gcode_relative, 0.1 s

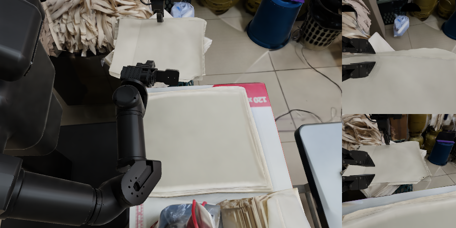R 308 273 53, 13 68 -72, -14 -71 -69, 20. L 363 685 -65, 6 33 -94, -16 -93 -34, 20. Camera 348 -342 886, 3 44 -90, 100 -7 0

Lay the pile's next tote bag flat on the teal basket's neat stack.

T1 G91 G1 X-0.4 Y-6.3 Z5.9 A0.0 B0.0 C0.0 S20.8
T2 G91 G1 X-0.3 Y-1.8 Z12.4 A0.0 B0.0 C0.0 S21.9
